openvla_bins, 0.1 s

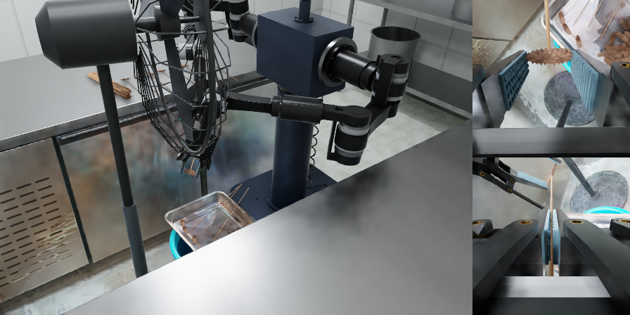R -124 -76 1494, 5 95 -31, -66 26 70, 1. L -154 47 1405, -30 66 68, 94 32 11, 42. Camera 1522, 0 -83 -56

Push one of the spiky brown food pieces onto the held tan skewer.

128 128 128 128 128 128 0 128 127 129 128 128 128 128
